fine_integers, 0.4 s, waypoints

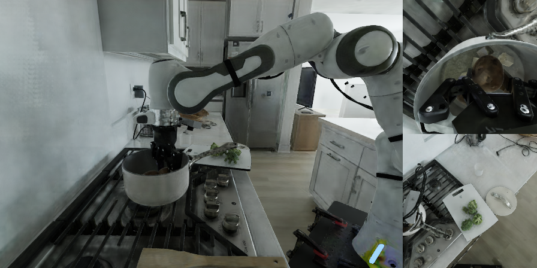R 548 412 96, 0 0 -100, -100 1 0, 53. Camera 51 754 421, 67 -68 -30, -70 -71 2
54774,41213,9648,-22085,22335,65,5299

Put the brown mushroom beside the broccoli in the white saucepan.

54646,41148,9735,-22025,22401,42,5339
